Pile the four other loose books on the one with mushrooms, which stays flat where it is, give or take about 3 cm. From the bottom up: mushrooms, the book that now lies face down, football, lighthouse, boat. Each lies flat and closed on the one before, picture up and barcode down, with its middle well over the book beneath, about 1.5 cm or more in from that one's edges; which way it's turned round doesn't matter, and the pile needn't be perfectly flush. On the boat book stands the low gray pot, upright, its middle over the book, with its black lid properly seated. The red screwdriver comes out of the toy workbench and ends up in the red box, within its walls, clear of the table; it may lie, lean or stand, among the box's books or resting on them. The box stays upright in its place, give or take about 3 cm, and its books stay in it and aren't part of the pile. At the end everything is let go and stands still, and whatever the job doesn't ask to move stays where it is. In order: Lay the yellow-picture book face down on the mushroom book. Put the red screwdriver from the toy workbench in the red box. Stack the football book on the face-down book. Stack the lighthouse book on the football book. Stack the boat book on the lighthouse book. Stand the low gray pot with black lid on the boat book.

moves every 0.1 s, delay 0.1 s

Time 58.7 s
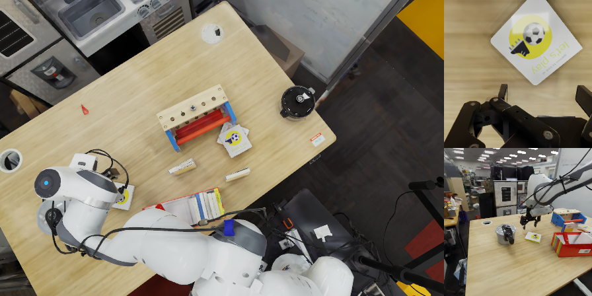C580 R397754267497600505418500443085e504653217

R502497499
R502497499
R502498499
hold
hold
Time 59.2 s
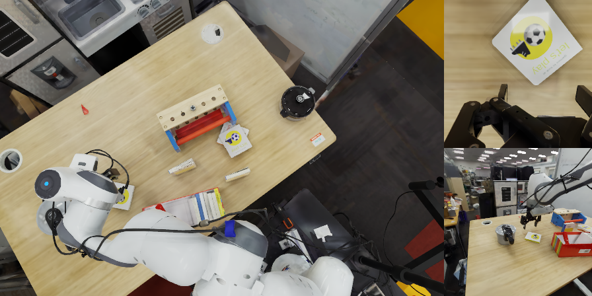C580 R398753267497600505418501443085e505652217

hold
hold
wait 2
R499513501
R499527502499500500500
R500537501
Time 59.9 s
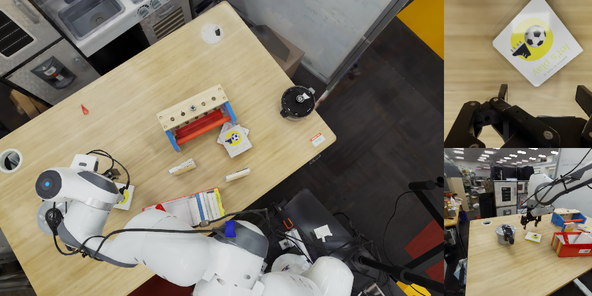C580 R398754267497600505418501443085e504653217

R498542501
R501535494
R504525488
R506513474
R507505462
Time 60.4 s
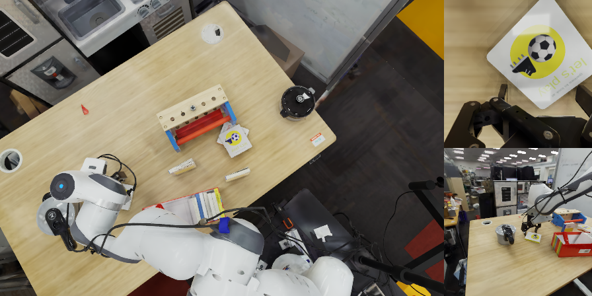C580 R400767265497600504418500443085e503654217

R507499466
R510497460500499500500
R511497457
R510498465501499501500
R511498461501498501500
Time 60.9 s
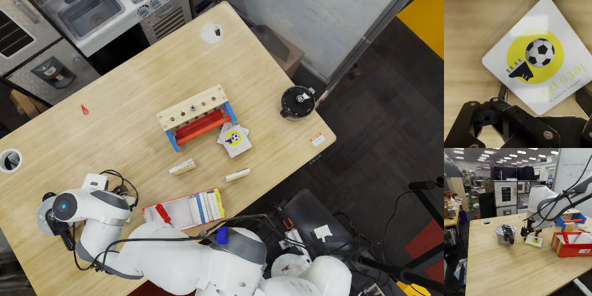C580 R401767251497600505419500442085e505649212

R512497458501497501500
R511497465501497501500
R511497461501495501500
R512497458501494501500
R510497465501495501500
